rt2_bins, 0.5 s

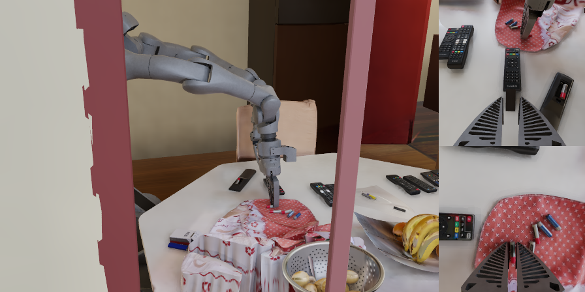R 585 -136 20, 12 -12 -99, 32 -94 15, 15. L 553 115 59, 15 -50 -85, -96 -29 0, 32. Camera 549 -1768 834, -10 93 -34, 99 10 0

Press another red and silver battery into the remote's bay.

0 128 128 128 128 128 128 239 128 128 128 128 128 128 184
